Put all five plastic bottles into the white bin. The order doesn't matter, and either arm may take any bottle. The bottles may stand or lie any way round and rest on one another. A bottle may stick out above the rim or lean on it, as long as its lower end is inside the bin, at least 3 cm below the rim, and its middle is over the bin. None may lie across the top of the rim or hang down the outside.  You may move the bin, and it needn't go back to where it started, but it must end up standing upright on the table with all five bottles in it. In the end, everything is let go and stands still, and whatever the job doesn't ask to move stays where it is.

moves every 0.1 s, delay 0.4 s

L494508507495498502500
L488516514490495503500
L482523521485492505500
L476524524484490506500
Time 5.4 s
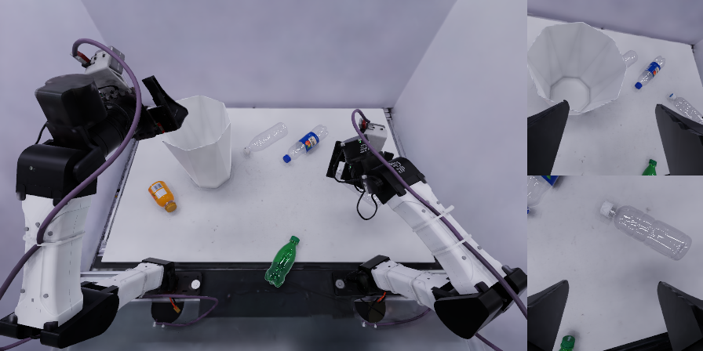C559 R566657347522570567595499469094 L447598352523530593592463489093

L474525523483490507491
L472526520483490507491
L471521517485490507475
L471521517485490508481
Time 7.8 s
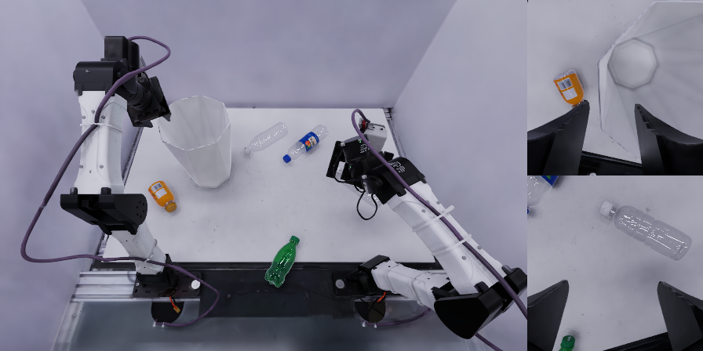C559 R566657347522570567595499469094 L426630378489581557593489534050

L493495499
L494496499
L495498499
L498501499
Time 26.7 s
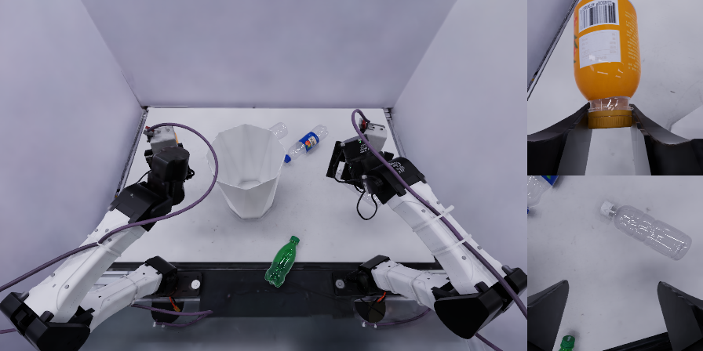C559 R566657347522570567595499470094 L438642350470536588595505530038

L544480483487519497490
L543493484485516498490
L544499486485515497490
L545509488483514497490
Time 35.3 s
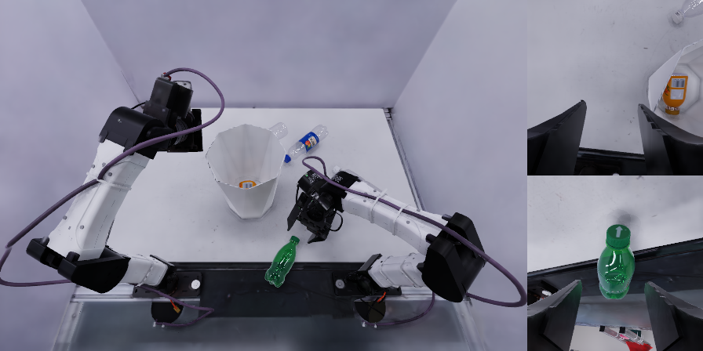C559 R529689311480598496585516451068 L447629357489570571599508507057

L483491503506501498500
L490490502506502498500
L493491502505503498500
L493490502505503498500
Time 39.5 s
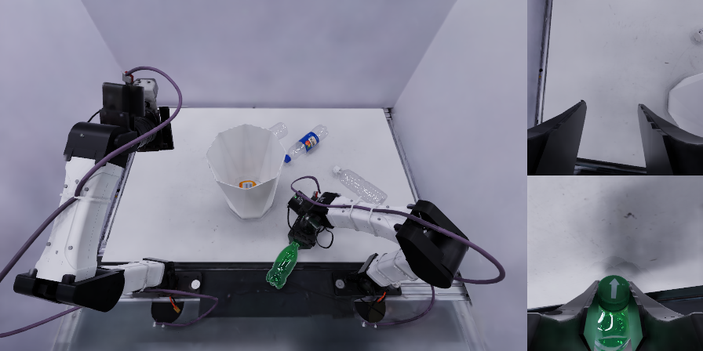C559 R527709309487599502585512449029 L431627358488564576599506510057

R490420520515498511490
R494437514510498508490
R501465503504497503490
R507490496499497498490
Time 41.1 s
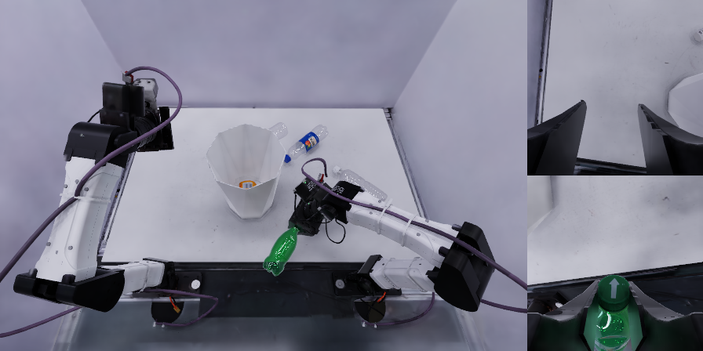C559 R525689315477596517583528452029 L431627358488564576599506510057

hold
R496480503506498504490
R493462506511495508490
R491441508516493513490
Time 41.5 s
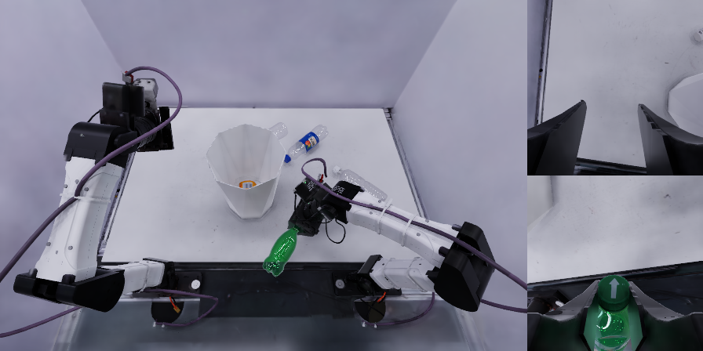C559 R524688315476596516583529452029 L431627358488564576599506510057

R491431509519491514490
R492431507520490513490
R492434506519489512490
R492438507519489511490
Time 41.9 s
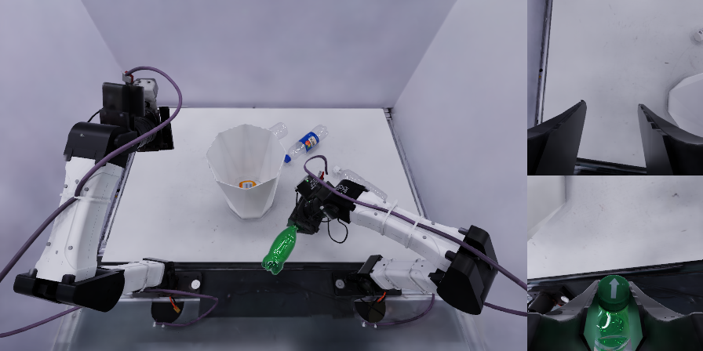C559 R523682316471593521582535455029 L431627358488564576599506510057

R491437509520488511490
R489435513521488510490
R487433517523489510490
R483432523524489510490
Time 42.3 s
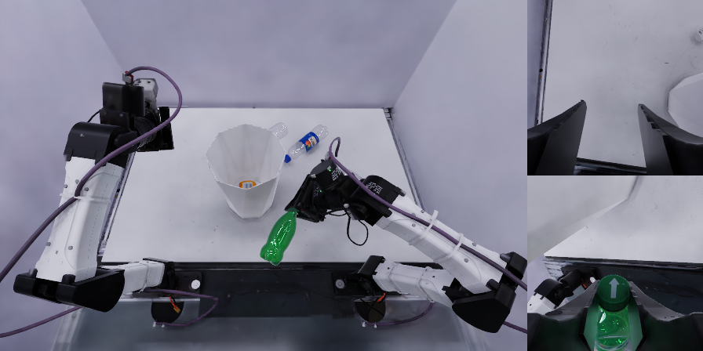C559 R520660320454581537577557472029 L431627358488564576599506510057

R479433528524490510490
R473434536524491510490
R469434540524491510490
R466436543525491509490
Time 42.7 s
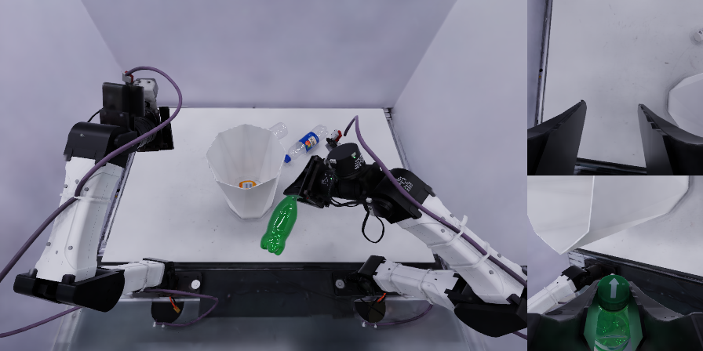C559 R517639323441566546572569493029 L431627358488564576599506510057

R465437546526490508490
R466447545526490506490
R468455544525489504490
R469467542524489501490
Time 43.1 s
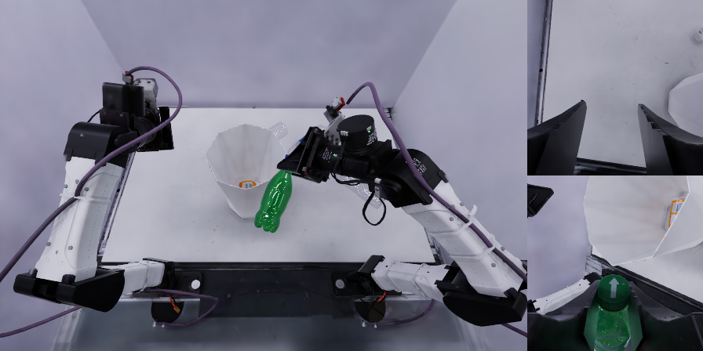C559 R511620332432551553565575513029 L431627358488564576599506510057

R470473542524488499490
R469485541524486496490
R469496540524485494490
R469510533523484491490
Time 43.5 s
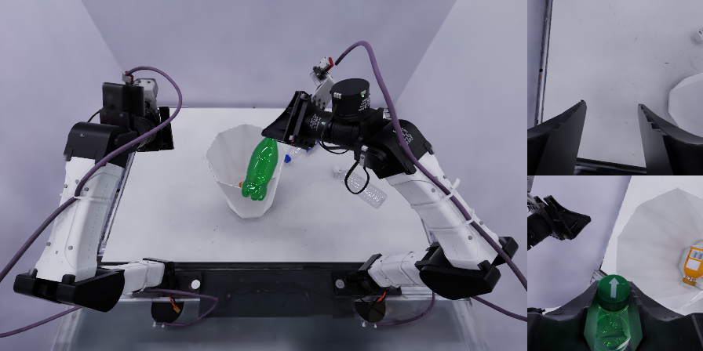C559 R503607345425537555561572533029 L431627358488564576599506510057

R470519526522484490490
R473525518520485490490
R474527512518485491490
R475532506516486491490
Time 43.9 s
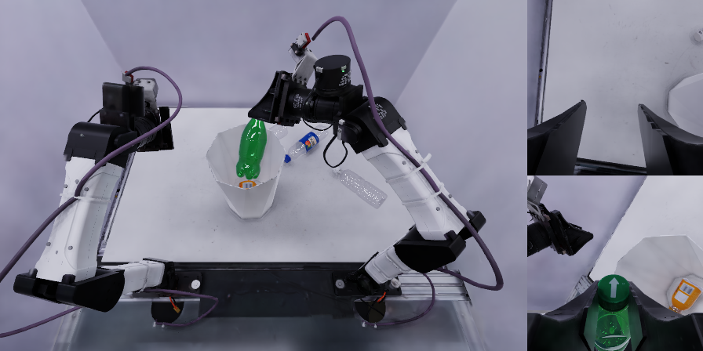C559 R495605357421533552559562552029 L431627358488564576599506510057

R474542503513486490490
R473549499511486489490
R474550499509486489490
R476549498509487490490
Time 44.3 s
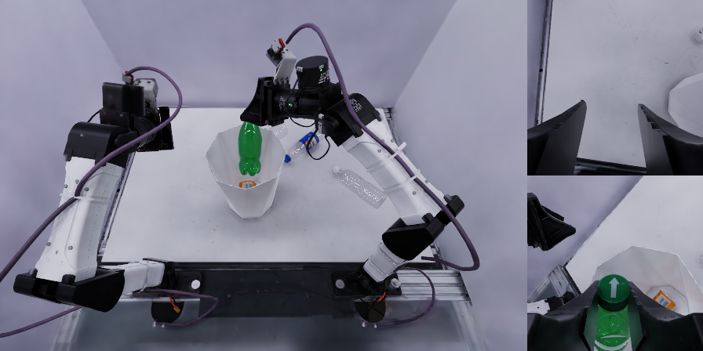C559 R490613362419535546558546567029 L431627358488564576599506510057

R477547497509487491490
R479547496508488491490
R478546495508488492490
R479546496507488492490
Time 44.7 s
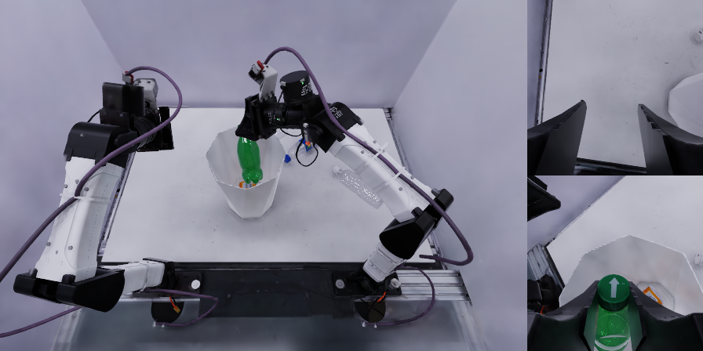C559 R486625361418542539554534576029 L431627358488564576599506510057

R479548496507488492490
R480548496506488492490
R481549495505488492490
R482549493505488492490
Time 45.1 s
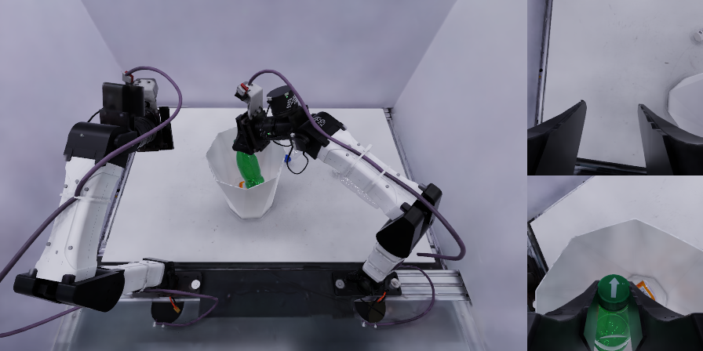C559 R483638359419549533549525583029 L431627358488564576599506510057

R482549492504488492490
R485537494504491495490
R486535495503491495490
R488533495503492496490
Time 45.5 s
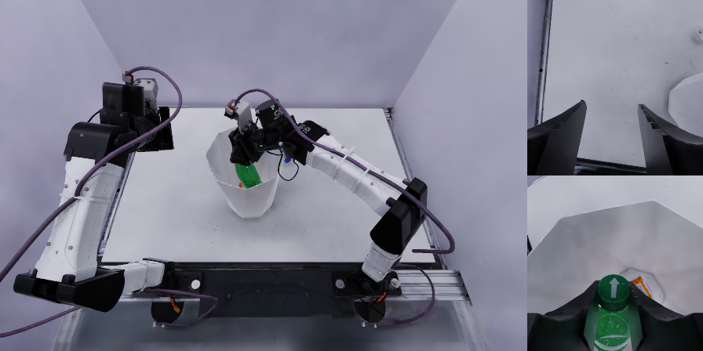C559 R480650357422556527543518589029 L431627358488564576599506510057

R488533495502492496490
R489530494501493497490
R490528494501494497490
R492526494500494497490
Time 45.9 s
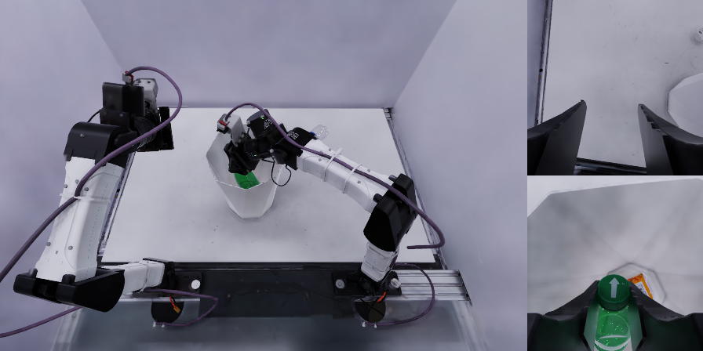C559 R478658355424561522537513592029 L431627358488564576599506510057

R491525494500494497490
R492526494500494497490
R492525493499495497490
R493524492499495498490
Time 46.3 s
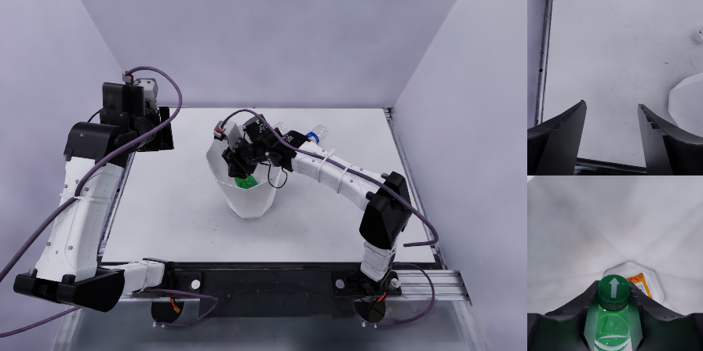C559 R477663355426564519533510594029 L431627358488564576599506510057

R493524492499495498490
R494524492499495498490
R493521493499496498490
R493519493498496499490
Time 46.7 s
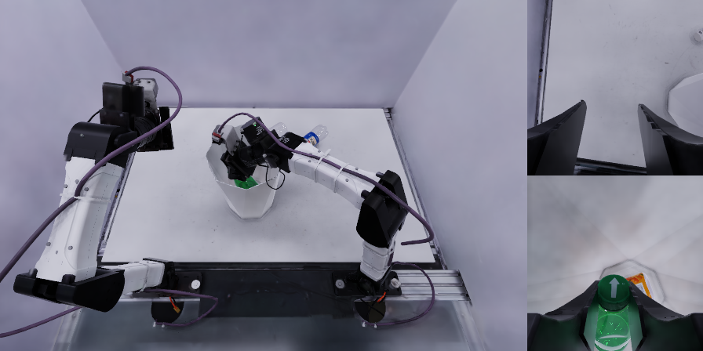C559 R476666355427566518531509595029 L431627358488564576599506510057

R493517494498497499490
R494516494498497499490
R494515494499497500490
R495513495
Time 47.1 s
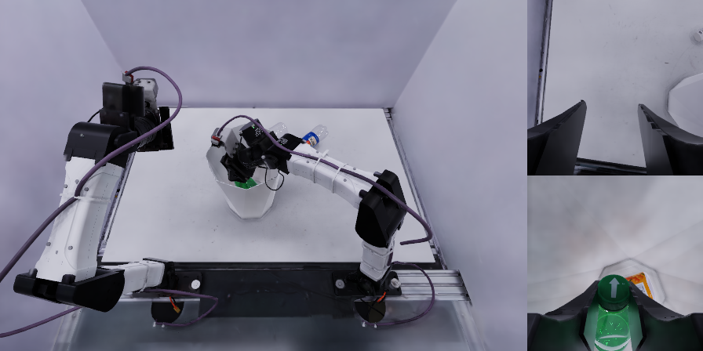C559 R476668354428567517530508595029 L431627358488564576599506510057

R496509497
R497503500
hold
hold
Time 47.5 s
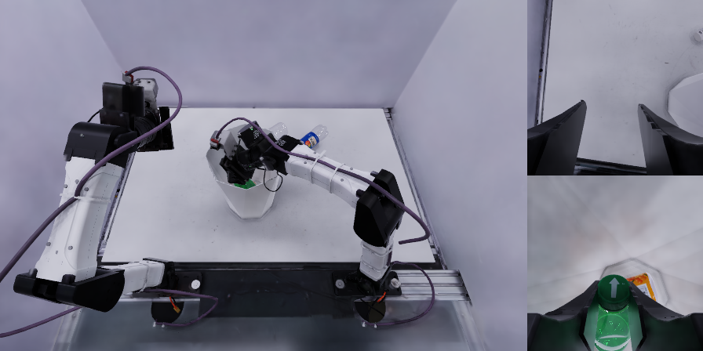C559 R475671353428568515528509596029 L431627358488564576599506510057

hold
hold
hold
hold
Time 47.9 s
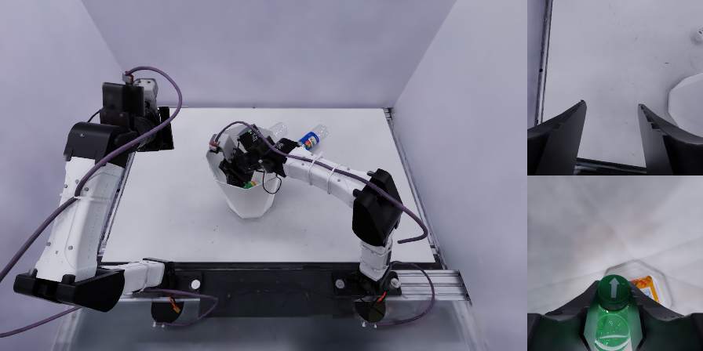C559 R474673352427567514527509596029 L431627358488564576599506510057

R501498500500500499520
R501498500500500499520
R501497500500500499519 L506507509501503498500
R501495500 L511514517501507497500
R507482501501503500500 L517521525502511495500
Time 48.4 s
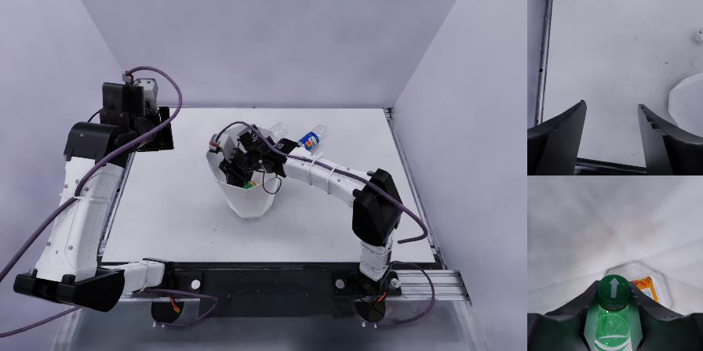C559 R474673353427567514527509596029 L431627358488564576599506510057

R512468503503506501500 L520527530502513495500
R514462503504507501500 L517522528503512495500
R521449507507509502500 L515517527504511495500
R526437510508511504500 L514514526505510495500
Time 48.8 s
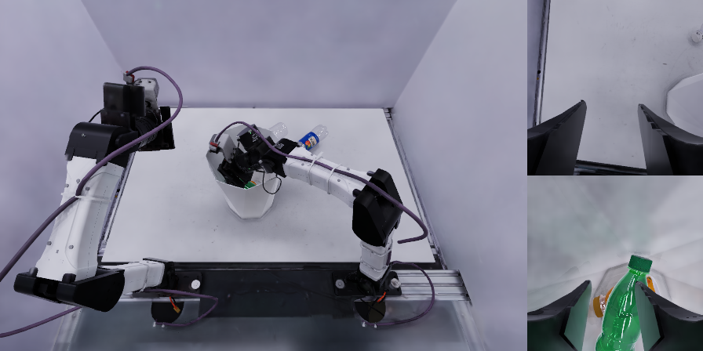C559 R474673352427567514526509596048 L432628359490564576600505508057

R530432512509512505500 L514515526505511495500
R525443512507511505500 L511514521504509497500
R529448513506511504500 L510514521504509496500
R532452513505512503500 L511515522505509496500
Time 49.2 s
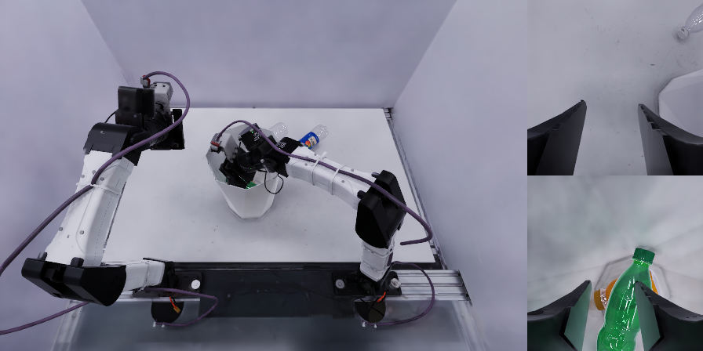C559 R477670352429568516528507596048 L437636365501565576600500498057

R537450513505512502500 L513517524505510496500
R532454511505511503500 L510515519504509497500
R534451509506511504500 L511516521505510496500
R537452508506511504500 L513516522506511495500
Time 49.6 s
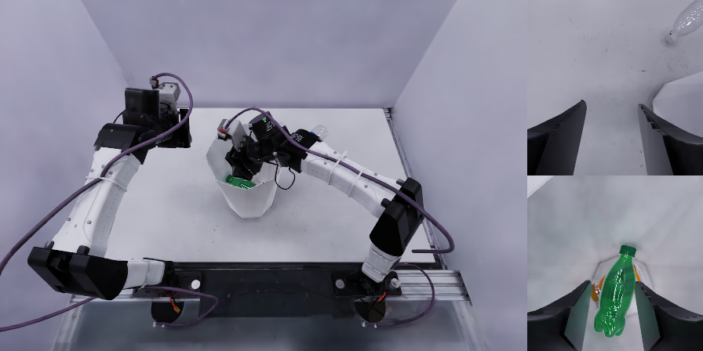C559 R482657354427564524533502594048 L441640371509563577599497490057

R540455509505511503500 L513518523506511495500
R545454511506512503500 L517523527506513495500
R547455511506512503500 L520525529506515494500
R549460510506512502500 L523527531508516493500
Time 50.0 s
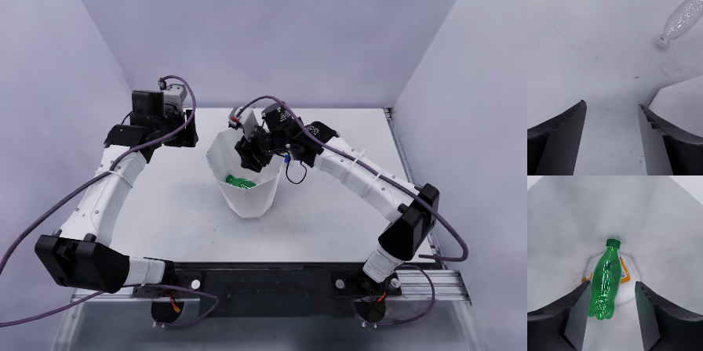C559 R490647357428562532540499592048 L444645376518561577598493482057

R551463510506512501500 L525527531508517492500
R552468510506512501500 L527526530509518492505
R552472510506511500500 L528523529510518492505
R553477510505511500500 L529522527511518492505
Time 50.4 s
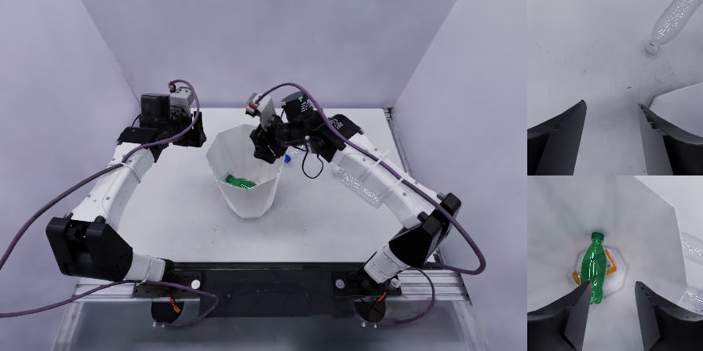C559 R500640360430559540548498588048 L448652382528559576596490473057

R552483509504510499500 L531523525511518492500
R551489508503510499500 L533522523512519492500
R550495506502509498500 L536522521512519491500
R549498505501509498500 L537522518512519491500
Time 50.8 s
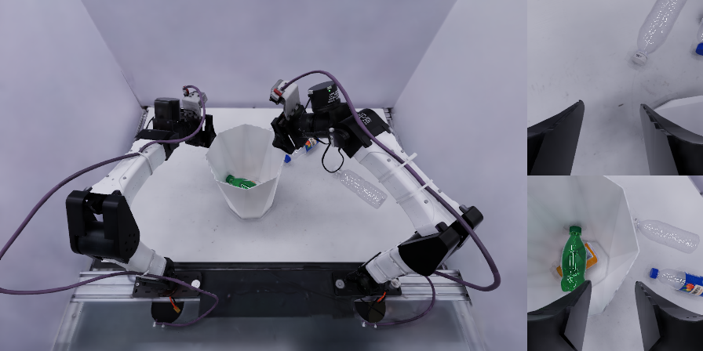C559 R514634365434557550557495582048 L455662391542554573590484459061

R549498505501509498500 L540521516512520491500
R535497501501506499500 L531512509510516493500
R531497500501505499500 L528510507510515494500
R528496498501504499500 L525505507510513494500
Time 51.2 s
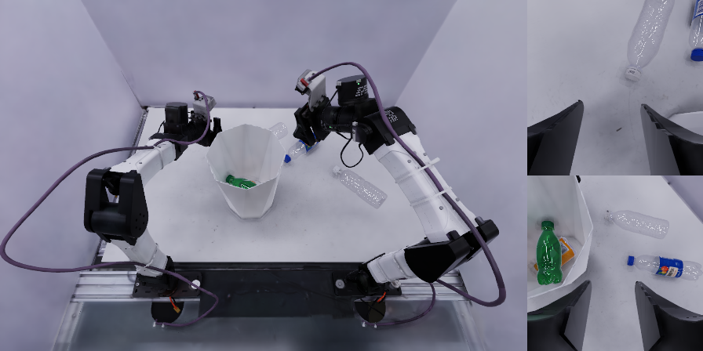C559 R528631369440555558566491575048 L462672399555546569583481447062

R530496499501505499500 L525506508510513494500
R525496497501505499500 L521505505508511495500
R518497495500503499500 L519501505508510496500
R513497494500502500500 L517495506509509496500
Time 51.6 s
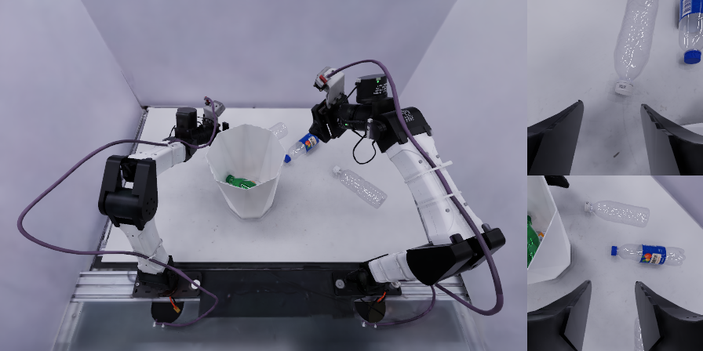C559 R539631372445555563571490570048 L469679403566540564575479437062

R514497495 L517493506509509496500
R515497495500503500500 L516495506508509496500
R513497495 L515496504508508496500
R512497494 L514495504508508496500
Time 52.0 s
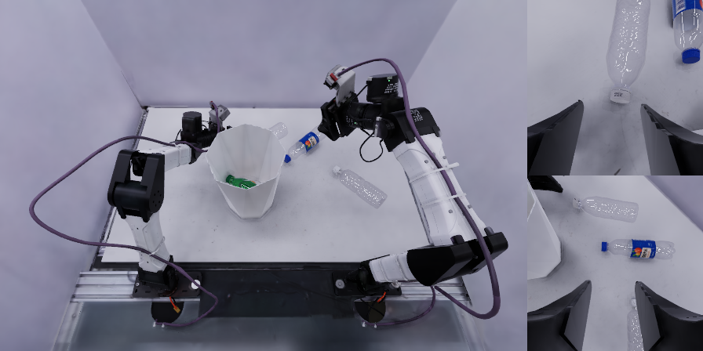C559 R545631374448555566573489567048 L473685404571536561570478432062

R512496494500503499500 L514495504507507497500
R512496494 L514495503507507497500
R510496494 L512493502506506497500
R510496494 L509492501506506498500
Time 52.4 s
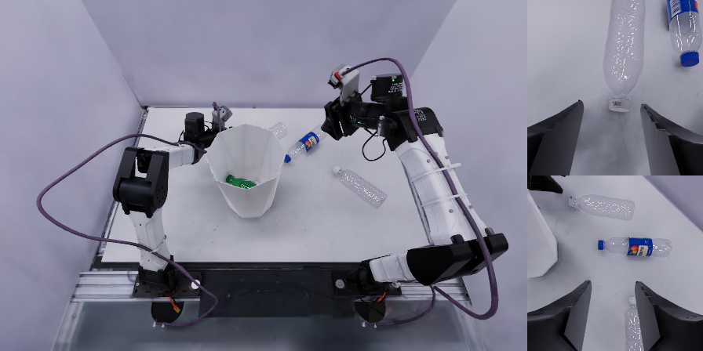C559 R547631375449555566574489566048 L476687406574532559566479428062

R509495494 L507490501505505498500
R508495494 L507490501505504498500
R508495493 L506491500504504498500
R508495494 L506493499504504498500
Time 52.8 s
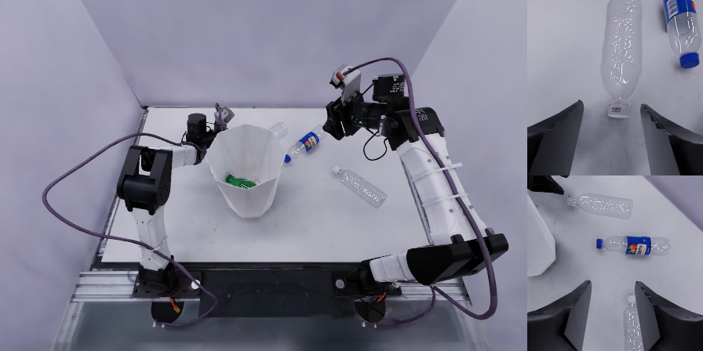C559 R548631375449555567574488566048 L478688407576530557564479426062

R507495494 L505494499503504499500
R504496496 L504496500503503499500
R502498498 L503498500
hold
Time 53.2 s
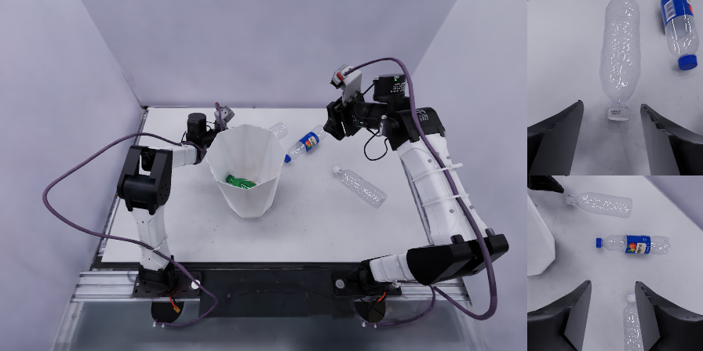C559 R549631374450555567575489566048 L478687407577529557563480425062

R501501502
R501501502
R501500502
R501500502
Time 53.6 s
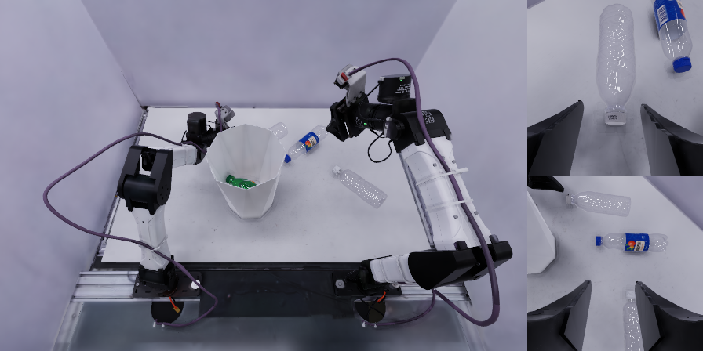C559 R550630373450555567575488565048 L480686407579526555560481422062

R500500502
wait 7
L503512498
L508523497
L511532496
L511536494499500499500
L508532494
L503520497
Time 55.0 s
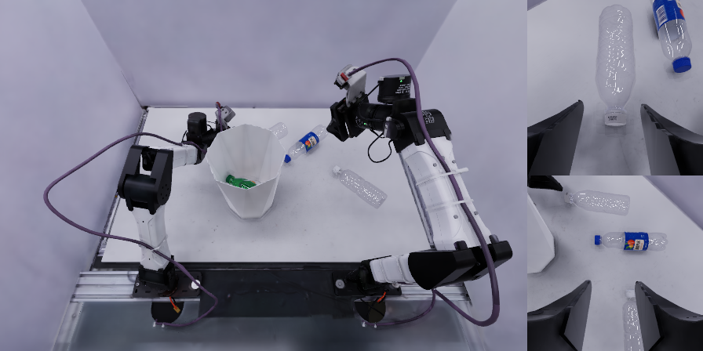C559 R550630373451555568576488564048 L480686407580525555560482422062

L502513499
L502510498
L502513497
L502516496
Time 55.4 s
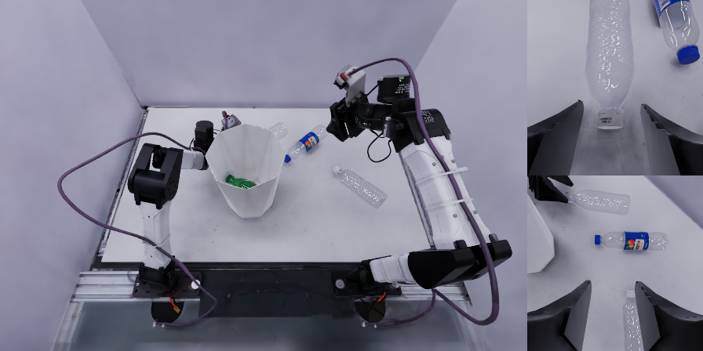C559 R550630373451555567576488564048 L484696406581526553558482421062

L501517495497498500500
L500514496497498500500
L500513496498498500500
L500513496
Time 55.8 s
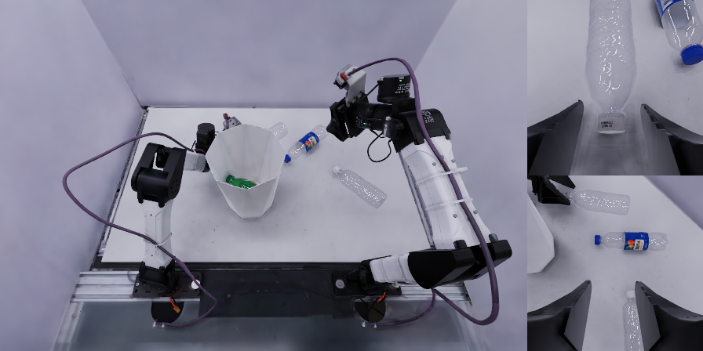C559 R550630373451555568576488564048 L485698407581524554558484420062

L500513496498498499500
L500511495497498499500
L499509495497498500500
L498507495497498500500
